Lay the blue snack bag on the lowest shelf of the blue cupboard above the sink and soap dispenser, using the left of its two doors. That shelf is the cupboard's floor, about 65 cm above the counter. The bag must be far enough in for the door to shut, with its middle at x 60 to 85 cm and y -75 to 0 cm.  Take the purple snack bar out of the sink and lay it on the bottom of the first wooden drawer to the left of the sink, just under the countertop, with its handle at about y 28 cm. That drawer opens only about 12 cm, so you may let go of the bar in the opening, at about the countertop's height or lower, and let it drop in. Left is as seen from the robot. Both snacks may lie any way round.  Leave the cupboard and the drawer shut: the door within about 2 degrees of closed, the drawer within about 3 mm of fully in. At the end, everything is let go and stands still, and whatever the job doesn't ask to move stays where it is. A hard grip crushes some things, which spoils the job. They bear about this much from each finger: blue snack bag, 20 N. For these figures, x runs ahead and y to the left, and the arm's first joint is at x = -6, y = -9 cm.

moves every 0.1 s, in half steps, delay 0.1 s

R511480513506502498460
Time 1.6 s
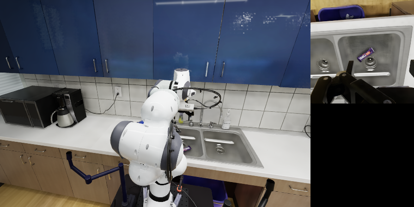C523 R544624467510598520404505526087e494572342

R522460525512504495460
R543426547523506491460
R558400560529510490469
R572384569533512488478
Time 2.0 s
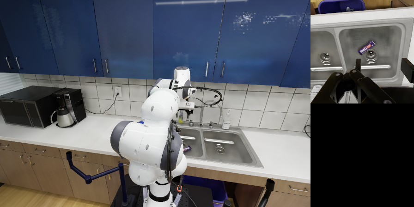C523 R546619471512596527404505527061e494572343

R578378573533514488487
R579378575533514488500
R579380577533516486500
R579380577533516486500
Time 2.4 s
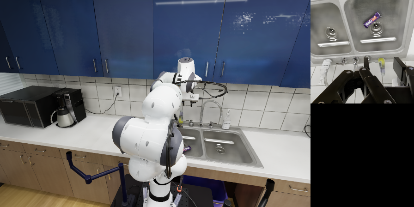C523 R556601481520588544406505533044e494569345

R579380577533516486500
R579380577533516486500
R581380575533514486500
R581380577531514488500
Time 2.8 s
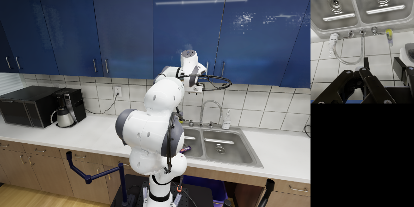C523 R566583492528576558408504539044e496566351

R581378577531514488500
R583380581533516488500
R583382585533516488500
R579406585527514490500
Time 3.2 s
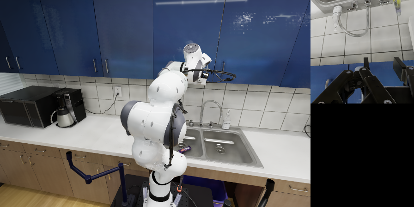C523 R576566503536563569411502545044e499561358

R575426585521510491500
R569444579514508493500
R554460562510506495500
R545474557508506499500
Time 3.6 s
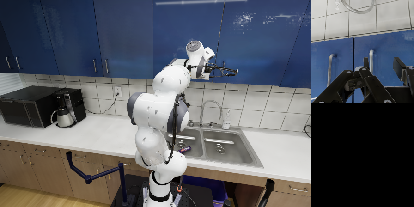C523 R584556512542554573413501549044e502558367

R535482552506504500500
R531488548
R527490544
R524490540
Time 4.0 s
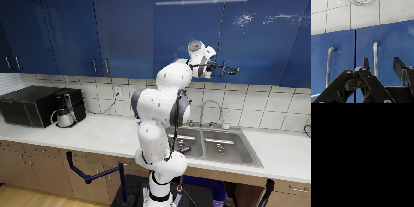C523 R590554519544551574414501551044e505556375

R520490535
R516490531
R514490529
R514492527504500500500
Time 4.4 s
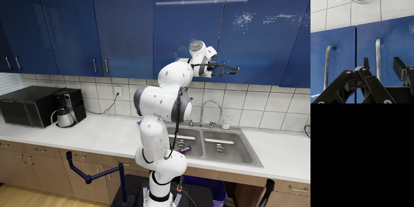C523 R593554523544551573414501551044e506555379

R512492527
R511492523
R507492518
R505492512
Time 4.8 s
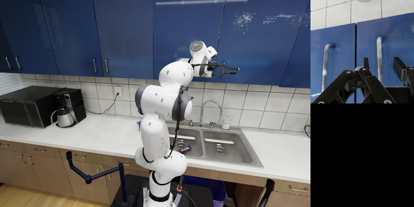C523 R594554525545551573414501552044e507554381

R503492510
R501492508
R501494508
R502496506
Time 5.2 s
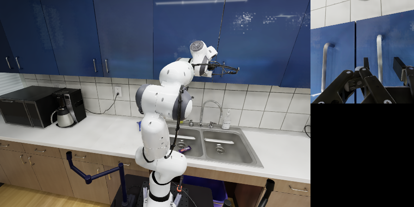C523 R594554526545550574414500552044e508554382

R502498504
hold
hold
hold
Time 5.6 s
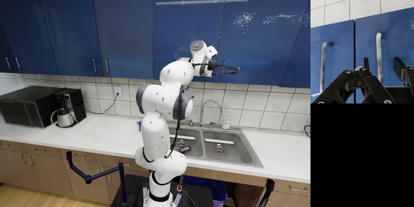C523 R595553527544550574414499552044e508554383

hold
hold
R498500498500498498460
R498500498500498498460
R498502498500500500460
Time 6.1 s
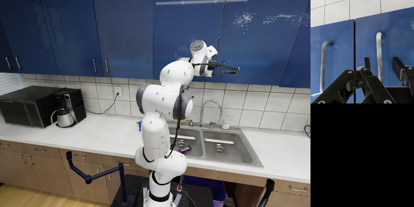C523 R595553527544550574414500551036e508554383

R498502498500500500469
R498504498500500500478
R498504498500500500487
R494502502500500500492
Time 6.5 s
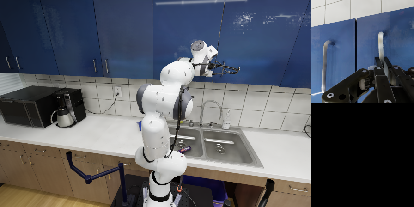C523 R595553527545550574414500552008e508554383

R494502502500500500492
R494502502500500500492
R494502502
R494502502
R494502502
R494502502
R494502502
R494502502
R491504491
R489504479498502500492
R479504453498506500492
R471504424496508502492
R471504426496508502492
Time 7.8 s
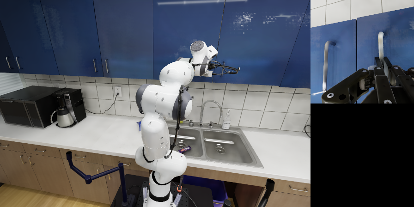C523 R595553526545550574415500552008e508554382

R461504411496508504492
R454504403496510504492
R449504395496512504492
R456504411496510504492
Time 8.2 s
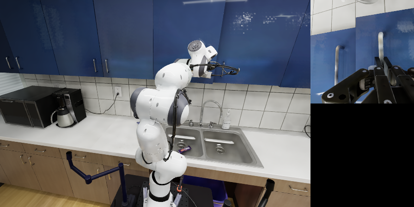C523 R592553516548550572417500555008e502556374

R450504411496510504492
R444504410496512504492
R440504406496514504492
R447504422498510504492
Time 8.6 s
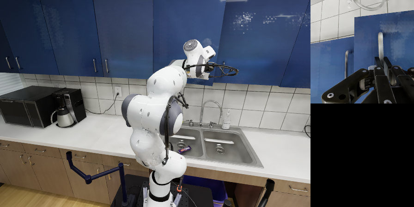C523 R587553504551552569419500559008e496559365

R441504422498510504492
R437502420498512504492
R429502415498514504492
R440502432498510504492
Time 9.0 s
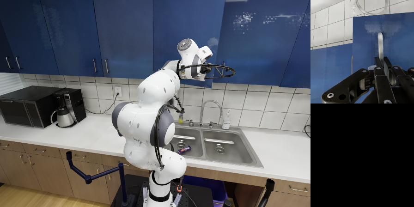C523 R580553494554553566422500563008e489564357

R434502432498510502492
R430502431498510502492
R422502427498512504492
R434502442500510504492
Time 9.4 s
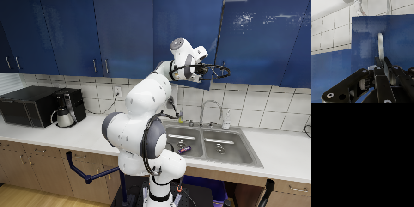C523 R574553485556554563425501566008e483569351

R430502441500512504492
R423502443500512504492
R418502439500512504492
R431502452500510502492
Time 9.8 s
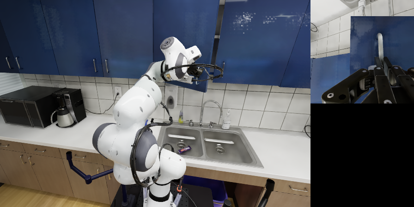C523 R564553475559555559429501570008e476576345

R425502453500510504492
R421502453500510504492
R413502450500512504492
R428502461500510504492
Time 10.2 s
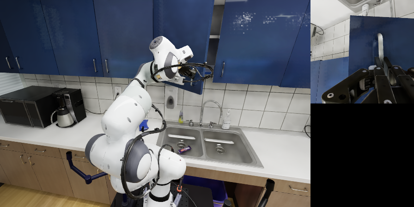C523 R554553468562556556432502574008e471583341

R422502463502510506492
R418502465502510506492
R410502462502510506492
R426502471499508508492
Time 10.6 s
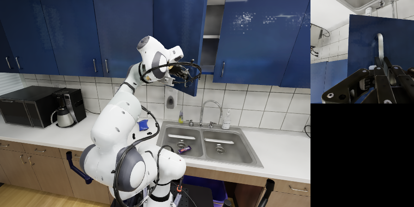C523 R545553462564556552436502577008e467588338

R420504473499508508492
R415504475499510508492
R408504472499512510492
R423504479499510510492
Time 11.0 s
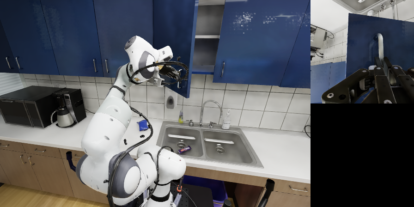C523 R535553457567556550439502579008e464594336

R417504483499508510492
R415504485499510510492
R405504484499510510492
R421504489499510510492
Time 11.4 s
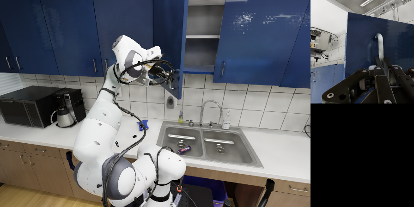C523 R522553453569557546443502582008e460597337

R416504491499510510492
R412504494499510510492
R402504494499512512492
R420504497499510510492
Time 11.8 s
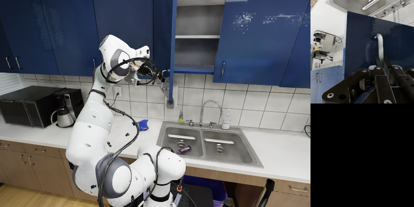C523 R510553451570557542447502585008e457599338

R416504501499510510492
R414504503499510512492
R404504504497512512492
R422504505497510512492
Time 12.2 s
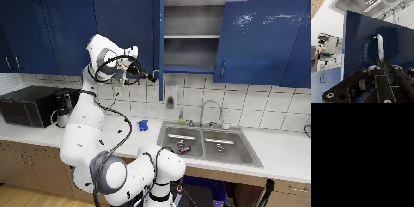C523 R498553451572557540451501587008e453600341

R417504509497512512492
R415504513497512514492
R407504514495512514492
R423504513495510514492
